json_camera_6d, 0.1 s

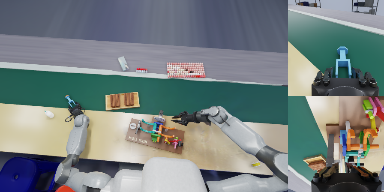R 192 158 1090, -68 16 71, -24 87 -44, 19. L -603 67 1353, -59 -41 70, 76 -57 30, 52. Camera 1256, 1 -45 -90
{"right": {"position": [0.192, 0.158, 1.090], "rotation": [0.686, 0.472, 0.554, -0.245, 0.866, -0.435], "gripper": 0.019}, "left": {"position": [-0.603, 0.067, 1.353], "rotation": [-0.277, -0.708, -0.650, 0.760, -0.575, 0.302], "gripper": 0.052}}

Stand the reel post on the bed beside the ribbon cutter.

{"right": {"position": [0.192, 0.158, 1.090], "rotation": [0.687, 0.471, 0.553, -0.243, 0.866, -0.436], "gripper": 0.020}, "left": {"position": [-0.603, 0.067, 1.353], "rotation": [-0.277, -0.708, -0.650, 0.760, -0.575, 0.302], "gripper": 0.049}}
